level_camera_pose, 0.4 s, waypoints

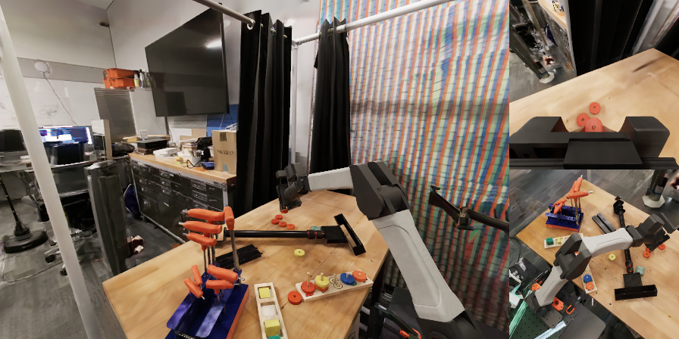R 124 395 836, -26 57 78, 95 0 32, 32. Camera 470, -1 24 97, 100 2 0
R531599459474557578595500532032

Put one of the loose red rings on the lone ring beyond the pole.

R530600461476560576595500530021
